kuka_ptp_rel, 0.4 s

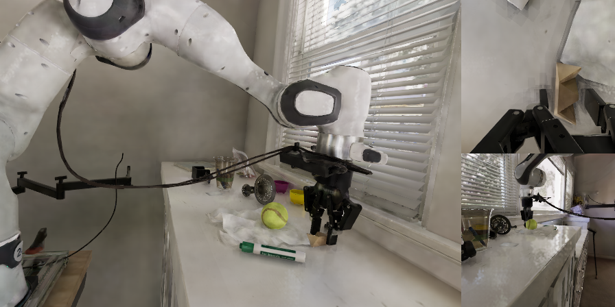R joints 4 31 -20 -90 11 117 -25, 668 -141 20, -2 1 -100, -13 99 1, 45. Camera 310 -578 246, 29 95 -13, 96 -28 9

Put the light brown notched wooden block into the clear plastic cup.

PTP_REL {A1 -0.17, A2 0.25, A3 0.06, A4 0.49, A5 0.05, A6 -0.58, A7 -0.29}
GRIP(0.1)
